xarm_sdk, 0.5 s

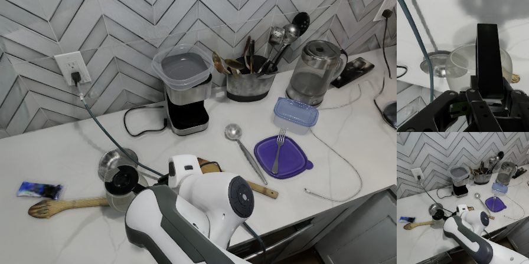R 427 201 140, 44 54 -72, -77 63 0, 29. Camera 99 126 801, 61 -12 -78, -18 -98 1
arm.set_servo_cartesian([427.4, 200.8, 140.3, -179.7, 44.2, -129.1])
arm.set_gripper_position(283)

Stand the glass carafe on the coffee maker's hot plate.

arm.set_servo_cartesian([448.1, 113.4, 148.7, -180.0, 44.8, -141.1])
arm.set_gripper_position(0)
